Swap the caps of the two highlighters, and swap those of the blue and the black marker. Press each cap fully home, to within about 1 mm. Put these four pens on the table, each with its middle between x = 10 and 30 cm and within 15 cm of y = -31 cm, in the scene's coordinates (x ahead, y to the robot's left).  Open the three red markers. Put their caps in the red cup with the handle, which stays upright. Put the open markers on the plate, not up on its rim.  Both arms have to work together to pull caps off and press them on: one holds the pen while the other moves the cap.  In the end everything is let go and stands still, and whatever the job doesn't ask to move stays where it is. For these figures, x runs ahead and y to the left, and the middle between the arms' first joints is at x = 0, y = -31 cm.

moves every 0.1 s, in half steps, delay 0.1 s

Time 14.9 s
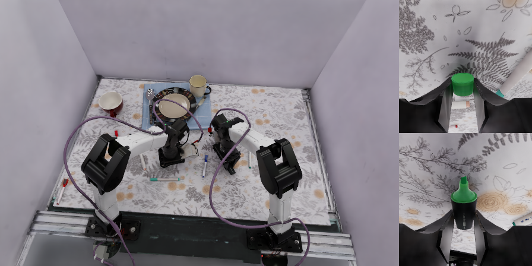C558 R534734353501600498589501546025 L464734356503600502520501402026

R505506488496500496490 L487502487494500506490
R504500494 L491498491
R504500494 L496498496
R504500494
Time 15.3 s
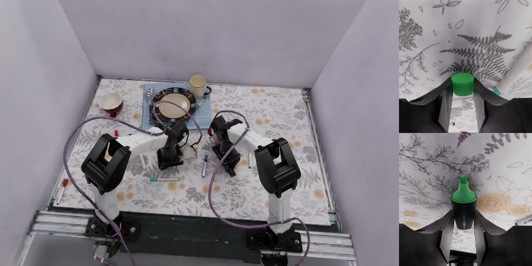C558 R534735352502600497589500546025 L463734354500600499520499402026

R504500494
R504500494 L502498502
R504498494 L504498504
R504498496 L504498504
R504500496 L504498504
R504498496 L504498504
R504498496 L504498504
R502498496 L504498504
R502500496 L504498504
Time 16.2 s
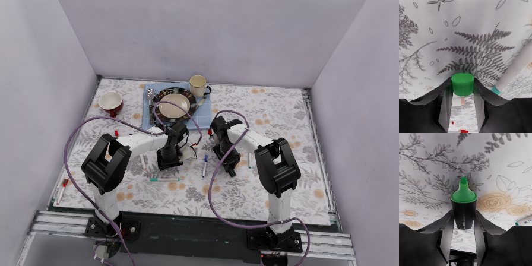C558 R534735351502600496589500546025 L462735353500600498520499402026

L504498504
L504498504
L502498504
L502498504
hold
